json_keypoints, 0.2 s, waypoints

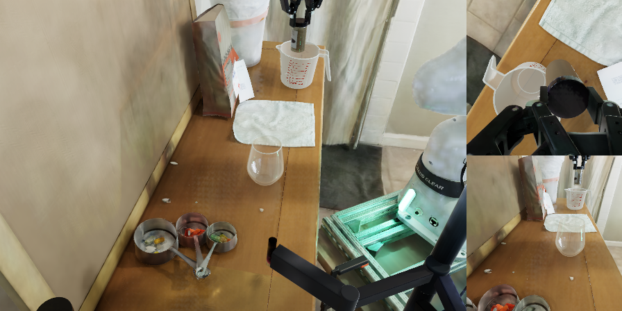R 518 87 244, -2 0 -100, 3 100 0, 44. Camera -415 715 680, 70 -32 -64, -41 -91 0
{"arm": {"points": [519.9, 87.0, 364.4, 516.7, 55.7, 244.4, 518.3, 119.2, 244.6]}}

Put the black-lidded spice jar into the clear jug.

{"arm": {"points": [550.1, 61.9, 362.1, 550.0, 50.0, 242.1, 549.6, 73.2, 242.1]}}
